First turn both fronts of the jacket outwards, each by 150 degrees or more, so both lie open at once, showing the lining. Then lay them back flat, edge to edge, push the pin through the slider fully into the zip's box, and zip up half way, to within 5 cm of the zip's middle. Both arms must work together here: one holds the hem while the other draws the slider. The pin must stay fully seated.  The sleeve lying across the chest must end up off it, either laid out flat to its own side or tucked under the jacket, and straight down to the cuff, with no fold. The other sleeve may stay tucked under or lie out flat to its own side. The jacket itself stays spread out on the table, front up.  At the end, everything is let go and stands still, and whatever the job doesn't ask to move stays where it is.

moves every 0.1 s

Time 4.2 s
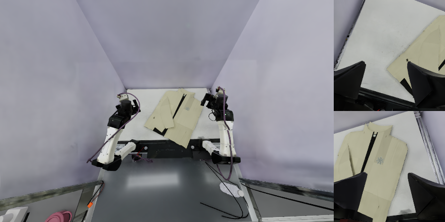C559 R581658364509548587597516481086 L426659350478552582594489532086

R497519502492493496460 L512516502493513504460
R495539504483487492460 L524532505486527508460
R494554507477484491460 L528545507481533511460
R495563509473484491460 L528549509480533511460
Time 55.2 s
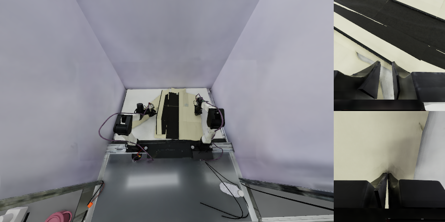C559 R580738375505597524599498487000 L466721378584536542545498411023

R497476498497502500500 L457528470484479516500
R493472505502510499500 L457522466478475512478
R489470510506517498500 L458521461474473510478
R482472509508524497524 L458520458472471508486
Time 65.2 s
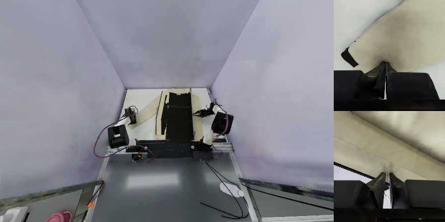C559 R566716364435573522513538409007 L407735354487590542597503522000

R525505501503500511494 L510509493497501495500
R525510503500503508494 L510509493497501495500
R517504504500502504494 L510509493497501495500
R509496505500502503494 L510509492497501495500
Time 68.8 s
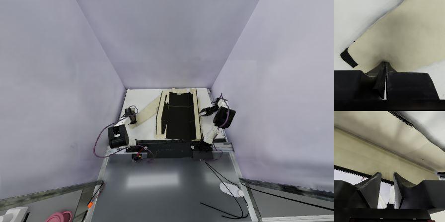C559 R582718364449586500537522410025 L408735355489589544597501522000

R534517475474465471500 L508509490495501496500
R536518483490461473500 L508509490495501496500
R537519489502458475500 L508509490495501496500
R537517487510455477500 L508509490495501496500
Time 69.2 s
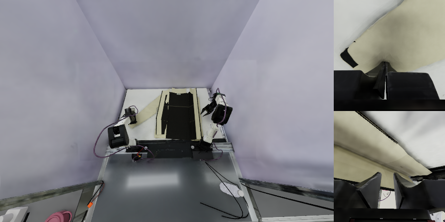C559 R591721365473595487567509426025 L408735355489589544597501522000

R539515491516454477500 L508509490495501496500
R537510490518453477500 L508509490495501496500
R535506490519453477500 L508509490495501496500
R529506490518453480500 L508509490495501496500
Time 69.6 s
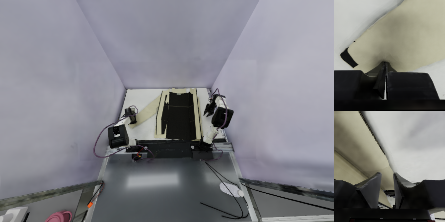C559 R600721364492600503591508460025 L408735355489589544597501522000

R523508489515452482500 L508509490495501496500
R515510492512451488500 L508509490495501496500
R509511495510449493500 L508509490495501496500
R505511500508448495500 L508509490495501496500
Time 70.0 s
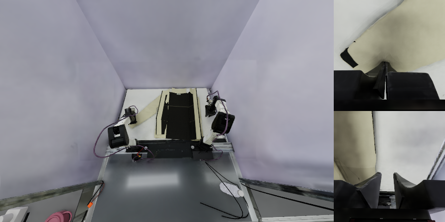C559 R603721363497598518600503502025 L408735355489589544597501522000

R501512502508447497500 L508509490495501496500
R498512501509447498500 L508509490495501496500
R496511499509448499500 L508509490495501496500
R493512496509451502500 L508509490495501496500
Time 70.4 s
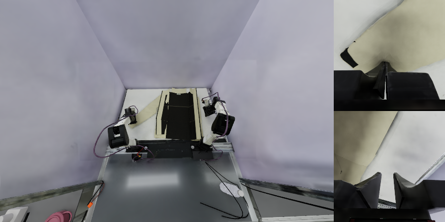C559 R602721366487596526588499548025 L408735355489589544597501522000

R490512494508455504500 L508509490495501496500
R490514491507457506500 L508509490495501496500
R488515488506458507500 L508509490495501496500
R492515487503466506500 L508509490495501496500
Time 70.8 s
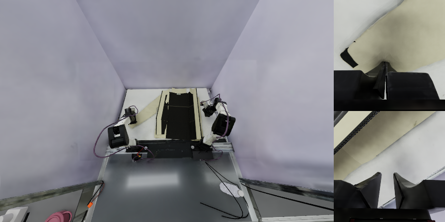C559 R601721368472591530564494577025 L408735355489589544597501522000

R494518484499474506500 L508509490495501496500
R495519482495484504500 L508509490495501496500
R495519482493490504500 L508509490495501496500
R495519483492494503500 L508509490495501496500
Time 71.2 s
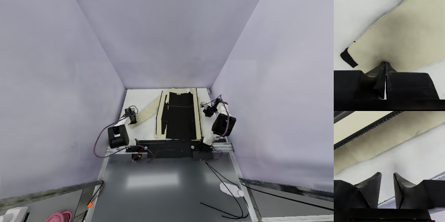C559 R600721369467589530551491586025 L408735355489589544597501522000

R495519483491496503500 L508509490495501496500
R496519483491498503500 L508509490495501496500
R496519482490498503500 L508509490495501496500
R496517483491499503500 L508509490495501496500
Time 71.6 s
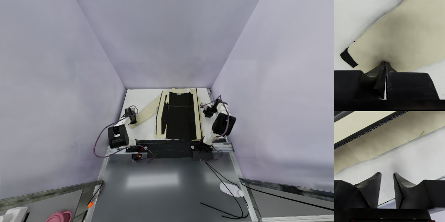C559 R600724367464590526549495587025 L408735355489589544597501522000

R497512487493499502500 L508509490495501496500
R499505493497500500500 L508509490495501496500
R500501498 L508509490495501496500
L508509490495501496500
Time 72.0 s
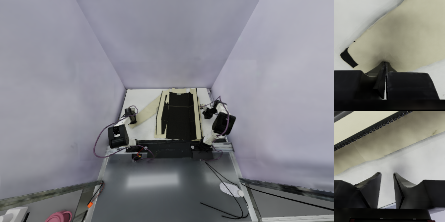C559 R599726364462590521549500587025 L408735355489589544597501522000

R502499500 L508509490495501496500
R502498501 L508509490495501496500
R502498501 L508509490495501496500
R502498501 L508509490495501496500
R502499501 L508509490495501496500
R502498501 L508509490495501496500
R501498502 L508509490495501496500
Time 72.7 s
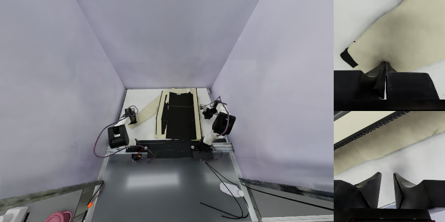C559 R599726364463591521549500587025 L408735355489589544597501522000

R501498502 L508509490495501496500
R501498502 L508509490495501496500
R500498502 L508509490495501496500
R500498502 L508509490495501496500
R500499502 L508509490495501496500
L508509490495501496500
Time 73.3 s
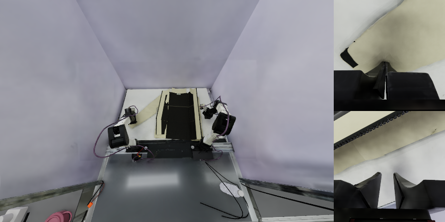C559 R599726364464591522549498587025 L408735355489589544597501522000

L508509490495501496500
L508509490495501496500
L508509490495501496500
L508509490495501496500
R499491493495513500500 L508509490495501496500
R497481487491527500500 L508509490495501496500
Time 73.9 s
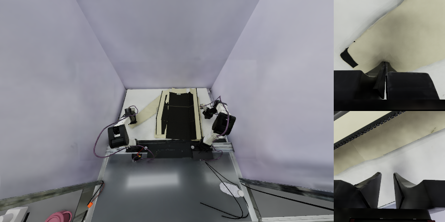C559 R600725364465591523553499585025 L408735355489589544597501522000

R497471485491532499500 L508509490495501496500
R495466485491533499500 L508509490495501496500
R494465486492531498500 L508509490495501496500
R495465489493530498500 L508509490495501496500
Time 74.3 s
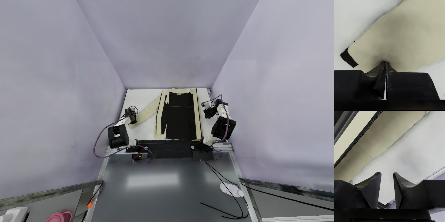C559 R599716360474593527576502565025 L408735355489589544597501522000

R495465492494529497500 L508509490495501496500
R495464494496529496500 L508509490495501496500
R489467498497527496500 L508509490495501496500
R484471501498524497500 L508509490495501496500
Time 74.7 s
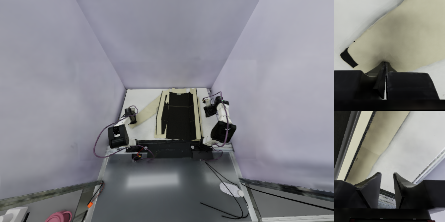C559 R596707358485594530590501544025 L408735355489589544597501522000

R474478504499519497500 L508509490495501496500
R466483507500514498500 L508509490495501496500
R458488509500510498500 L508509490495501496500
R455491511501508498500 L508509490495501496500
